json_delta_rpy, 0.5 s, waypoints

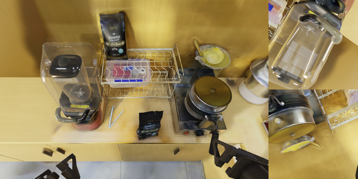R 320 -252 429, 79 -1 -61, 29 88 36, 89. L 320 246 414, 77 -2 -64, -32 85 -41, 89. Base. Camera 239 42 916, 54 -6 -84, -10 -100 1

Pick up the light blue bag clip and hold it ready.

{"base": {"forward": 24.1, "left": -7.5, "turn_left": 0.9}}
